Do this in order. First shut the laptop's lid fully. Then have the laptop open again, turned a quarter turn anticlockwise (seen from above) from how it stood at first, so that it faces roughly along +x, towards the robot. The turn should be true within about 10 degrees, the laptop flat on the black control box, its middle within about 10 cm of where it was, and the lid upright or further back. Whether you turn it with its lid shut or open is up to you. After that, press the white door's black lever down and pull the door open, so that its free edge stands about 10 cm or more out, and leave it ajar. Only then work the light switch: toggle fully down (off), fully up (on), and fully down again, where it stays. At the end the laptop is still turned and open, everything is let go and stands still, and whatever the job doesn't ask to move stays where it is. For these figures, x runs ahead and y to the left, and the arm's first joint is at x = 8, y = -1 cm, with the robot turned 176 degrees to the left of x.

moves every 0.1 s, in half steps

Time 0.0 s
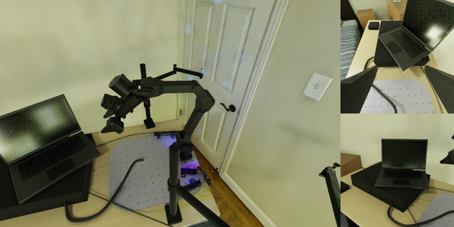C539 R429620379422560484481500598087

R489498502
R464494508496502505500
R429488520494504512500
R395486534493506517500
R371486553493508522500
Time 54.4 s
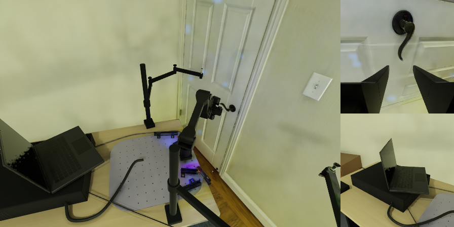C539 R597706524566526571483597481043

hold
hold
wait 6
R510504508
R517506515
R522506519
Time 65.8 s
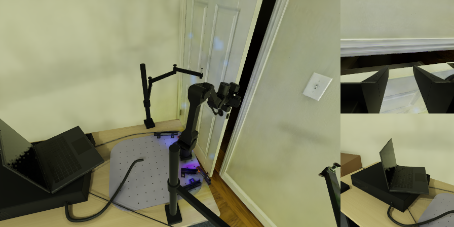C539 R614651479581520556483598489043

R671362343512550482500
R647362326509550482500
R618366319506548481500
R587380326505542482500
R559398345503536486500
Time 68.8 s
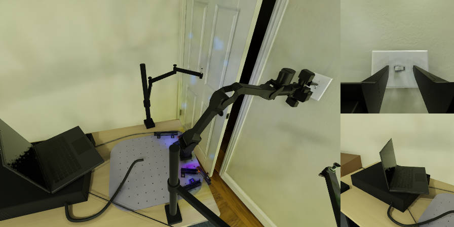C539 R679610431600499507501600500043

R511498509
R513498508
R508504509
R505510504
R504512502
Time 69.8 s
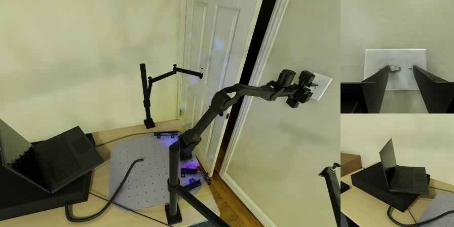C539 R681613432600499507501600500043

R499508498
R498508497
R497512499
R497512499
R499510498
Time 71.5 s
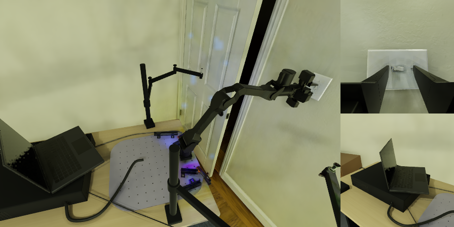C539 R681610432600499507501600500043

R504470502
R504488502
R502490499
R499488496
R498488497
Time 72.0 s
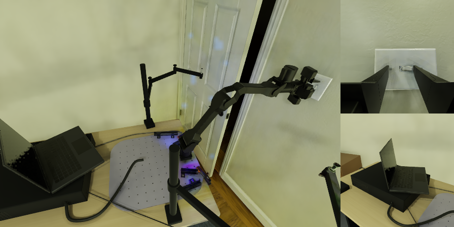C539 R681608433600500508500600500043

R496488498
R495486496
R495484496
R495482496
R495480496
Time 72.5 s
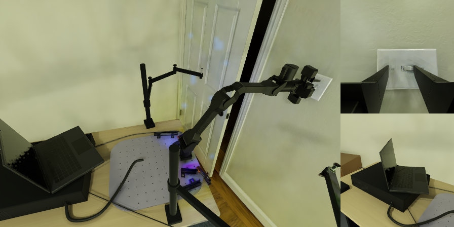C539 R681606432600501507499600499043

R495482496
R496482498
R496486498
R499496498500500500495
R499496498500500500495
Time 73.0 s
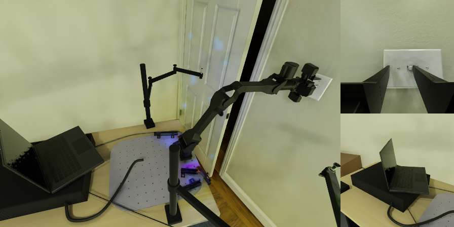C539 R680604432600501507499600499038

hold
R499492498
R499494498
R499494498
hold
R501496497
hold
R500496500
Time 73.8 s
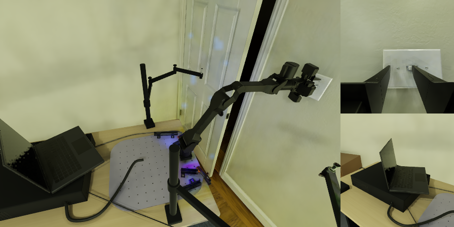C539 R680604432600501508499600499039

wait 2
R501510502
R504520502
R505524504
R505530504
R507532503
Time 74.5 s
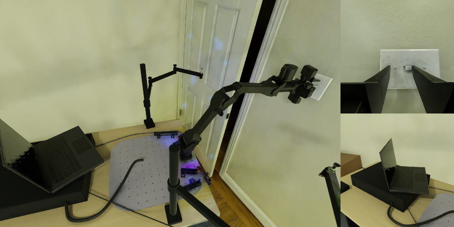C539 R680606432600499508501600500039

R507530503
R506524501
R504520502
R503522505
R505522504
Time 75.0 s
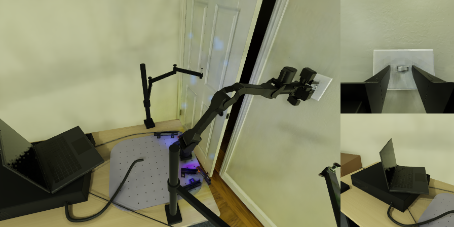C539 R681609432600499507501600500039

R505524504
R503520501
R501518502
R499516503
R500520500
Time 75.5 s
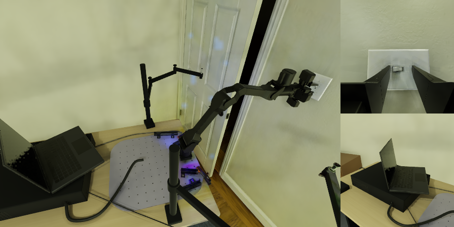C539 R681611432600499507501600500039

R500516500
R499514498
R498516501
R498516501
R500520500
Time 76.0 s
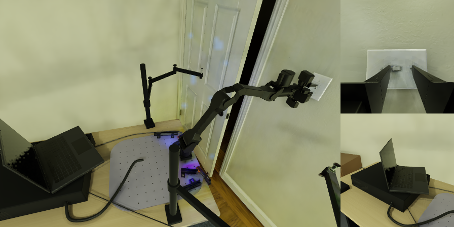C539 R681612432600498507502600500039

R500522500
R500520500
R498520501
R498522501
R500522500
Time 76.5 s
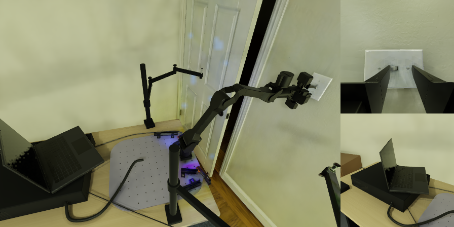C539 R680614432600498507502600500039

R501518502
R503514501
R503510501
R500510500
R501512502
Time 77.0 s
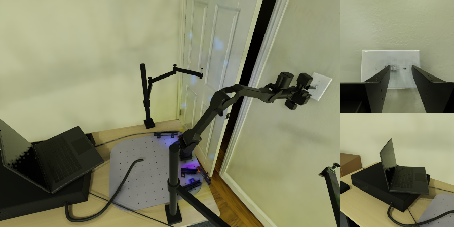C539 R680616432600499507501600500039

R500510500
R500502500
hold
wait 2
R490498500
R477496499
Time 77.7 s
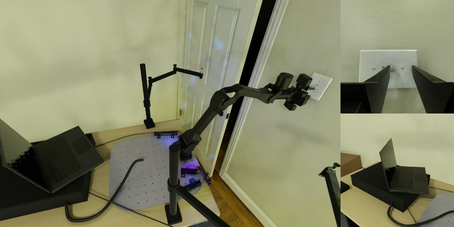C539 R679616431600500507500600500039

R473496499
R454468497500500500524
R436440495500500500524
R426426495500500500537
R429426496499500498520
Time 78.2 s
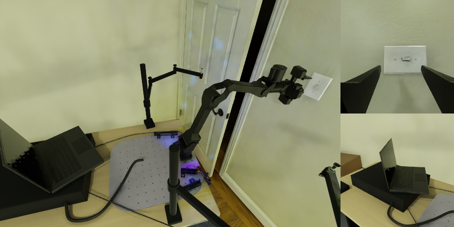C539 R665604430600499507501600500081

R457458498500500500512
R484486499
hold
hold
hold
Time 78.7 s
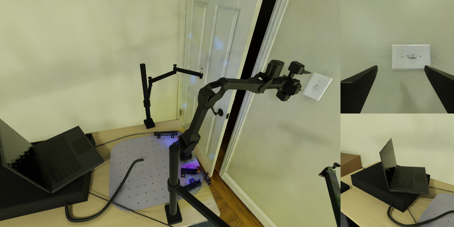C539 R662600430600499507501600500086

hold
hold
hold
hold
hold
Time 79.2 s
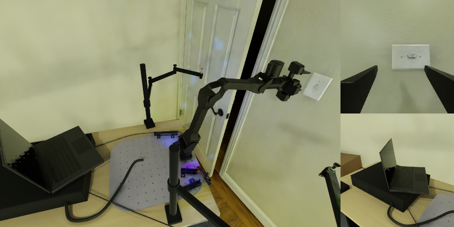C539 R662600430600500507500600500086

hold
hold
hold
hold
hold
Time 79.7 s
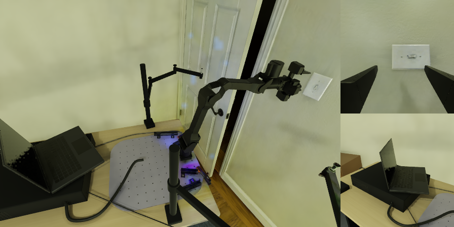C539 R662600430600500507500600500086

done
